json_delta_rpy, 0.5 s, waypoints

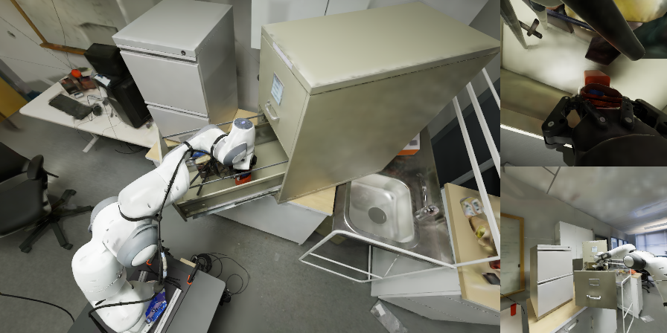R 639 -207 349, -1 2 -100, 88 -47 -2, 69. Camera 158 -443 1224, 51 21 -83, 38 -92 0

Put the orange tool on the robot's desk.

{"arm": {"position": {"x": -1.6, "y": -3.1, "z": -0.9}, "rotation": {"roll": -0.8, "pitch": -0.2, "yaw": 0.1}, "grip": 0.33}}
